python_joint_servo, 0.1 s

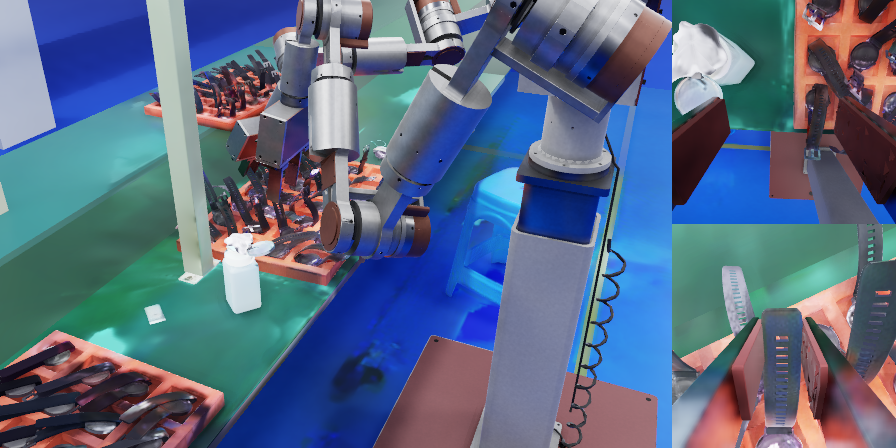R joints 161 -114 -138 -24 9 74 68, 667 -11 97, 53 -15 -83, -38 -92 -8, 19. L joints -116 -96 137 -118 -10 133 -57, 442 230 205, 18 1 -98, 5 -100 -1, 60. Camera -66 1113 701, 36 -79 -49, -91 -42 0
right.servo_j([2.818, -1.992, -2.403, -0.425, 0.154, 1.292, 1.188])
right.gripper.move(0.019)
left.servo_j([-2.025, -1.667, 2.396, -2.065, -0.178, 2.325, -0.991])
left.gripper.move(0.060)

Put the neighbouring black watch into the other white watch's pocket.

right.gripper.move(0.012)
